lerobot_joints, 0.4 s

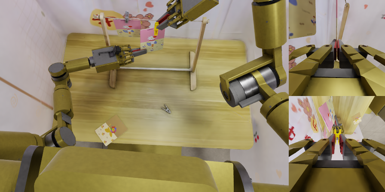R joints -30 112 -109 74 42 -113 -42, 502 -30 517, -6 58 -81, -99 -12 -1, 10. L joints -97 -109 -123 68 -64 -91 -77, 510 35 303, 34 -94 -6, -91 -35 21, 1. Camera 66 -11 1170, 28 2 -96, 9 -100 0
{"right_j1.pos": -30.4, "right_j2.pos": 112.5, "right_j3.pos": -109.0, "right_j4.pos": 74.4, "right_j5.pos": 42.0, "right_j6.pos": -113.5, "right_j7.pos": -42.4, "right_grip.pos": 12, "left_j1.pos": -96.6, "left_j2.pos": -108.8, "left_j3.pos": -123.3, "left_j4.pos": 68.1, "left_j5.pos": -63.7, "left_j6.pos": -91.3, "left_j7.pos": -77.0, "left_grip.pos": 2}

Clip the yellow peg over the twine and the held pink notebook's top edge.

{"right_j1.pos": -30.1, "right_j2.pos": 112.0, "right_j3.pos": -109.1, "right_j4.pos": 73.7, "right_j5.pos": 42.4, "right_j6.pos": -112.7, "right_j7.pos": -42.8, "right_grip.pos": 8, "left_j1.pos": -96.7, "left_j2.pos": -109.1, "left_j3.pos": -123.2, "left_j4.pos": 68.6, "left_j5.pos": -63.5, "left_j6.pos": -91.0, "left_j7.pos": -77.6, "left_grip.pos": 0}
